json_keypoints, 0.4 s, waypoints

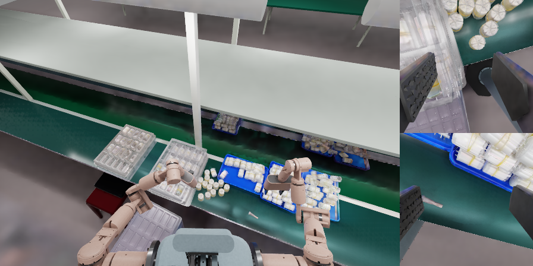R 417 -422 187, -1 -1 -100, -1 -100 1, 82. L 446 88 244, 13 -20 -97, -58 -81 9, 52. Camera -53 -9 1343, 63 3 -77, 2 -100 -3
{"right": {"points": [417.8, -420.5, 307.3, 417.0, -371.1, 186.6, 416.1, -473.0, 188.0]}, "left": {"points": [430.3, 111.5, 360.7, 424.9, 58.9, 247.2, 466.3, 116.9, 240.9]}}

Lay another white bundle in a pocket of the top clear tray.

{"right": {"points": [418.0, -420.5, 307.4, 417.3, -371.0, 186.8, 416.4, -473.0, 188.1]}, "left": {"points": [421.9, 102.1, 370.3, 422.9, 42.0, 260.5, 466.9, 98.4, 253.5]}}
